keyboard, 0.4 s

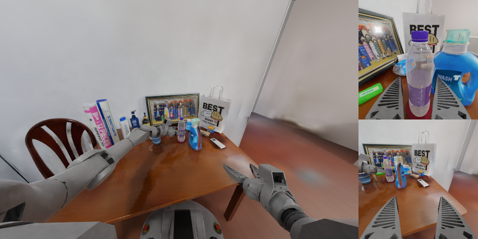R 289 425 333, 1 39 92, 100 -1 -1, 119. L 25 485 742, 73 35 59, 63 0 -78, 97. Base. Camera 592, 0 46 89, 100 -1 0

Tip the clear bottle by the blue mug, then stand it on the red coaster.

L> d2 r1 s1 z5
